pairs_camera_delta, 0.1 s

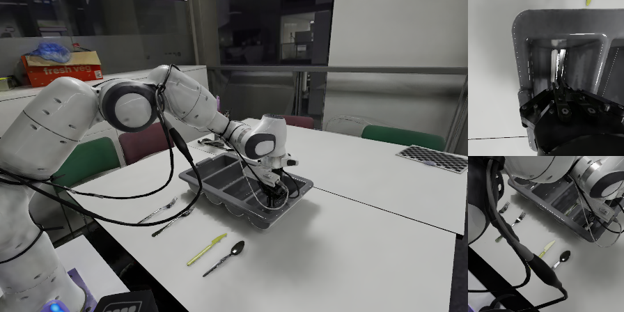R 145 180 943, 4 91 41, -72 -25 64, 10. Camera 639, -6 -91 -42

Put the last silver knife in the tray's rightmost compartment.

position x=+4 y=+9 z=+7 rotation rx=+0.9 ry=+0.4 rz=-0.8 grip=-10
